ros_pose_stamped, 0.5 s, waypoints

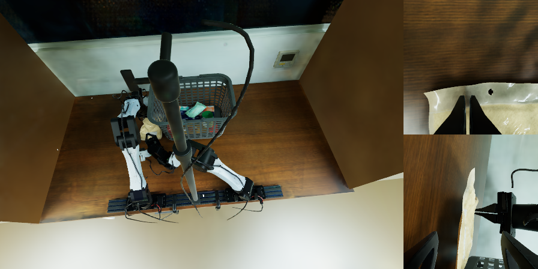R 352 245 55, 83 48 -28, 25 13 96, 65. L 543 272 26, 31 -9 -95, -5 -100 8, 5. Camera -164 -29 1014, 47 -3 -88, -8 -100 -1
right_pose: {position: {x: 0.3518, y: 0.2454, z: 0.0546}, orientation: {x: 0.405, y: 0.690, z: 0.521, w: 0.297}}
right_gripper: {position: 0.0649}
left_pose: {position: {x: 0.5426, y: 0.2716, z: 0.0259}, orientation: {x: 0.986, y: -0.017, z: 0.158, w: 0.041}}
left_gripper: {position: 0.0048}

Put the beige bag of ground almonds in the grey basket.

right_pose: {position: {x: 0.3856, y: 0.2599, z: 0.0443}, orientation: {x: 0.400, y: 0.703, z: 0.507, w: 0.297}}
right_gripper: {position: 0.0641}
left_pose: {position: {x: 0.5384, y: 0.2718, z: 0.0180}, orientation: {x: 0.989, y: -0.017, z: 0.145, w: 0.038}}
left_gripper: {position: 0.0037}
